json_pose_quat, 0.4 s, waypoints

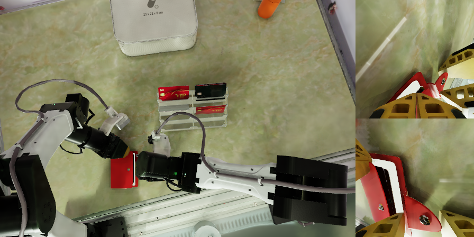R 150 114 20, 11 55 -83, -18 -81 -56, 31. L 212 160 29, -42 -59 -69, -44 -53 73, 0. Camera 144 17 808, 16 -4 -99, -23 -97 0
{"right": {"position": [0.150, 0.114, 0.020], "rotation": [0.291, -0.951, 0.101, -0.029], "gripper": 0.031}, "left": {"position": [0.212, 0.160, 0.029], "rotation": [0.381, 0.867, -0.303, -0.109], "gripper": 0.000}}

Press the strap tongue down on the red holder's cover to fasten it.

{"right": {"position": [0.150, 0.115, 0.019], "rotation": [0.291, -0.951, 0.097, -0.026], "gripper": 0.032}, "left": {"position": [0.213, 0.179, 0.006], "rotation": [0.326, 0.879, -0.324, -0.124]}}
